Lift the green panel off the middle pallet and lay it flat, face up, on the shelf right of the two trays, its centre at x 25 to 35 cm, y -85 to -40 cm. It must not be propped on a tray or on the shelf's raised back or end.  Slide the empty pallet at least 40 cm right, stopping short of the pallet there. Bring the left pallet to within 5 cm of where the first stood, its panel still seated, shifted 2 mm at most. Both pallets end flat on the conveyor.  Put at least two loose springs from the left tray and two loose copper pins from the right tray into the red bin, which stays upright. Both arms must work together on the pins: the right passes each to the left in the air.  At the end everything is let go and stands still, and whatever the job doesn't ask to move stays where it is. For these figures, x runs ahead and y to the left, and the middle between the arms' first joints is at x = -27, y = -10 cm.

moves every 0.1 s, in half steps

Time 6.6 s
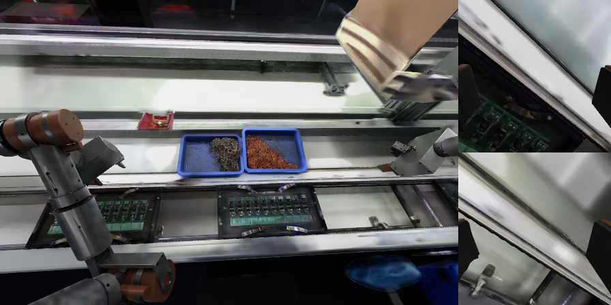C558 R642627320502595531575478562072e679604249 L412630308496596526573485567072e446612240

R482500495498496500500 L517498507500506502500
R461510485494490498500 L527498512500510504500
R422512478492482497500 L558494528502520506500
R392512470490476497500 L585490540503528508500e496504500
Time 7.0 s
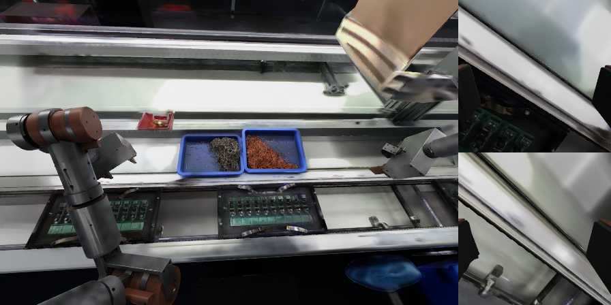C558 R631627317501596528569479569072e672604254 L423628313496595530581485557072e449611241

R379508469490472499500e441496540 L597488545503532510500e486504507
R377510467488470497500e437492543 L598488547503536514500
R377510467488472495500 L600488547503534512500
R373508467490472497500 L600488547503534510500e490488529
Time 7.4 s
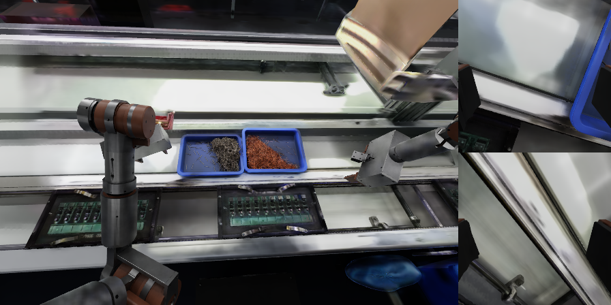C558 R604628311498598522552483584072e657603262 L446625323497594533594491533072e450609244

R373508465490470497500 L600488547503534510500e477488536
R375508463490470497500e416484532 L594488547505534512500
R375508465490472497500e416478530 L579490540505528510500
R377508467490472495500 L564492531503522508500e483478539
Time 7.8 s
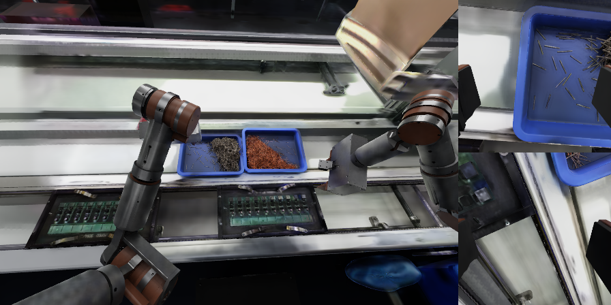C558 R578629304497599514532487594072e638600268 L467622333500593537600497509072e449606250

R377508465488470495500 L542496521500514506500e467484537
R377508463488470495500 L515500515500508506500
R377508463490472495500 L503502508
R379508463490472495500 L494504500
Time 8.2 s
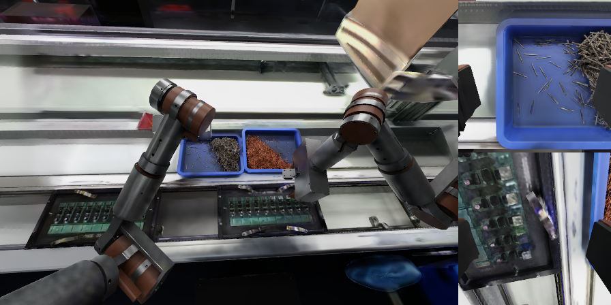C558 R551630298498600506511494599072e616595270 L472621336500592538600499503072e446603255

R395508467490476497500 L492506499e461498517
R412508470492480497500 L492506501e453496521
R442506478494486496500 L486504503
R465506482496490496500 L490504501
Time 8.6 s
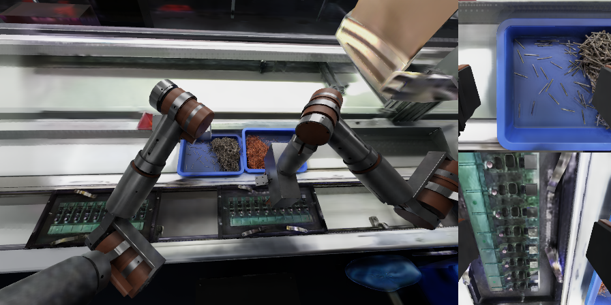C558 R534629294498600502499498600072e602589269 L472621336500592538600499502072e441603257

R485508489498494498500e492488505 L496504498
R497506492e504494506 Le477496512
R504508496 Le481496509
R504508494
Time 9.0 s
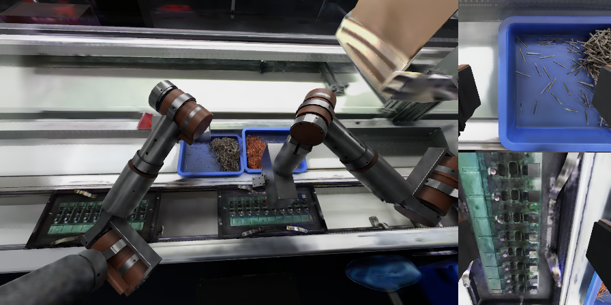C558 R532630294499600501496499600072e601587270 L471622336499593537600500503072e439603258

R504508494
R502508494
R502506496
R502504498
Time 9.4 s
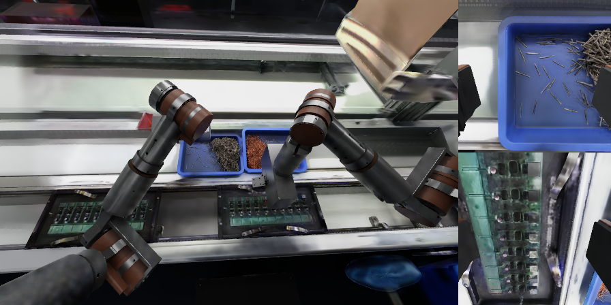C558 R533630293499600501496499600072e601587270 L471622336499593538600500503072e439603258

hold
hold
hold
R512512495498500506500 L499508486490504501460
R521524488499500512500 L500518474482510501460
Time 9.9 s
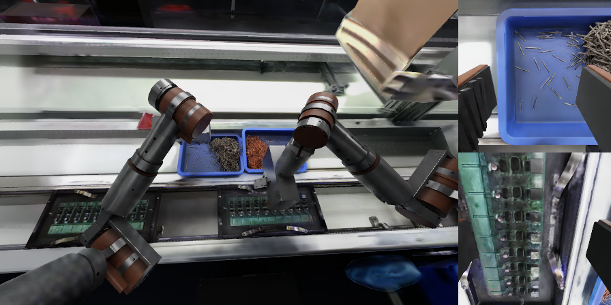C558 R534632293496600501495499600072e605590269 L471623333500594533600500500044e439602259

R539546483499502520500 L498536450466520502463
R553560478498502528500 L497552428452528503478e483486519
R545562481497500520500 L498552444460522503493e479490516
R527556488499500508500 L495552462472516502500
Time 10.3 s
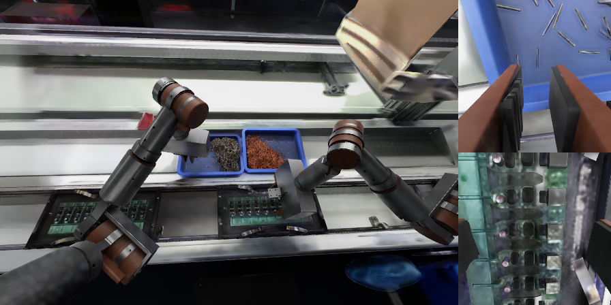C558 R542644289480598500497499600072e622603263 L471634321501600504599500483015e436600261

R514542495 L498540478486508501500
R506530498 L498526494
R502514498 L500514498
R500504500 Le488500503
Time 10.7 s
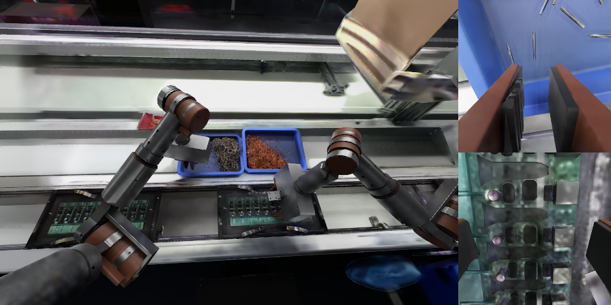C558 R543647289479598500497499600072e624605261 L471639319501600500598499481015e436601260

Le488498505
hold
hold
hold
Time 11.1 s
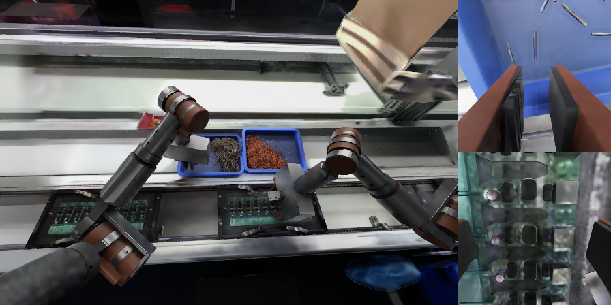C558 R543648289479598500497499600072e624605261 L471639319500600500598500481015e434601261

L500510506500498500494
L501518512500498500494
L499526508
L500532504
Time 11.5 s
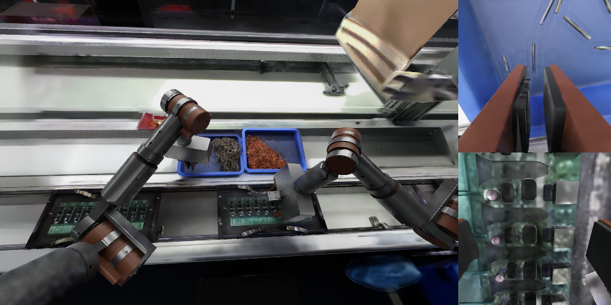C558 R543648289479598500497499600072e624605261 L471643321501600500598499482008e434601261

L500528502
L498520500
L498510498e486500501
L500502498e488498505
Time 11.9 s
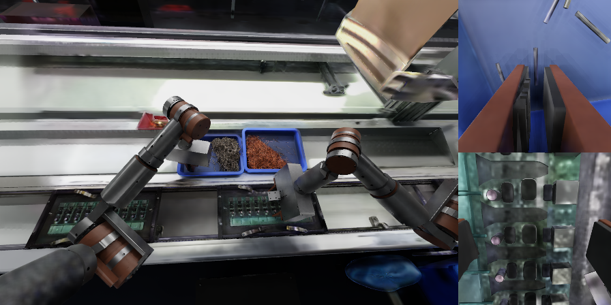C558 R543648289479598500497499600072e624605261 L471647321501600500598500482008e433602260

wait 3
L500502500
hold
L500504500
L500506500
L500500500
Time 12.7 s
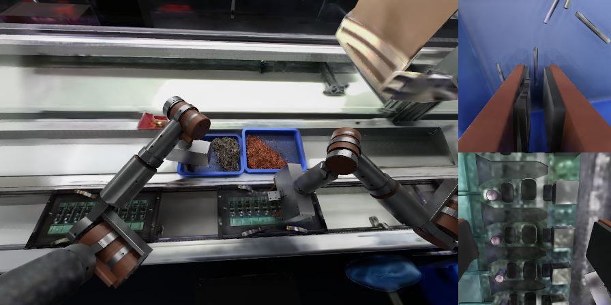C558 R543648289479598500497499600072e624605261 L471647321501600500598500482008e432602260

hold
hold
L500498500
hold
L500502500
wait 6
R500502500
R500504500
hold
R500504498
R500504500
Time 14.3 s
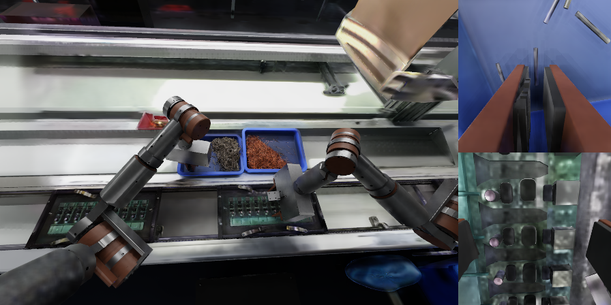C558 R543648289479598500497499600072e624605261 L471647321501600500598500482008e432602260

hold
R500502500
R498504500
R498504500
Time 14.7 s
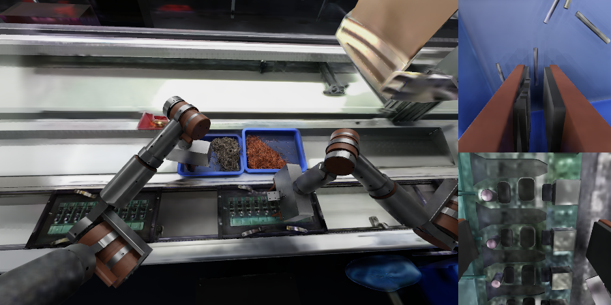C558 R542649289479598500497499600072e624605261 L471647321501600500598500482008e432602260

R500500500
hold
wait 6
R500500500500500500495 L500500500500500500495
R500500500500500500495 L500500500500500500495
